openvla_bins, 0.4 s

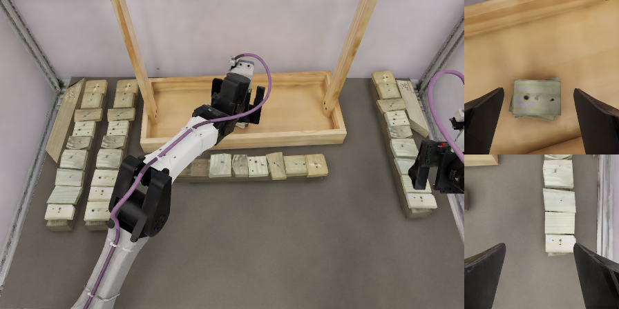R 429 34 763, 1 -33 94, 100 0 -1, 80. L 20 -136 1014, 21 -42 88, 97 20 -13, 85. Camera 875, -1 -51 -86

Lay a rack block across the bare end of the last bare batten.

128 128 128 128 128 128 231 128 128 128 128 128 128 249
